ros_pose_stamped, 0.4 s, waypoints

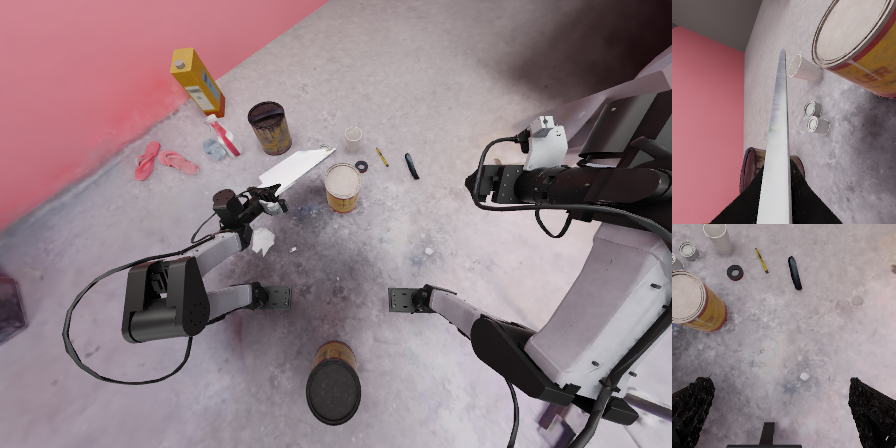R 270 -323 541, 54 -1 -84, 0 -100 1, 94. L 375 223 310, 80 -52 -29, -44 -19 -87, 10. Camera 64 0 907, 29 2 -96, 2 -100 -2
right_pose: {position: {x: 0.2703, y: -0.3226, z: 0.5411}, orientation: {x: 0.960, y: 0.001, z: 0.281, w: 0.007}}
right_gripper: {position: 0.0935}
left_pose: {position: {x: 0.3750, y: 0.2225, z: 0.3102}, orientation: {x: -0.521, y: 0.612, z: -0.571, w: 0.169}}
left_gripper: {position: 0.0098}

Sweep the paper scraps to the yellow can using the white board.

right_pose: {position: {x: 0.2700, y: -0.3224, z: 0.5410}, orientation: {x: 0.960, y: 0.002, z: 0.281, w: 0.007}}
right_gripper: {position: 0.0940}
left_pose: {position: {x: 0.3361, y: 0.2963, z: 0.2842}, orientation: {x: -0.740, y: 0.468, z: -0.453, w: 0.168}}
left_gripper: {position: 0.0000}
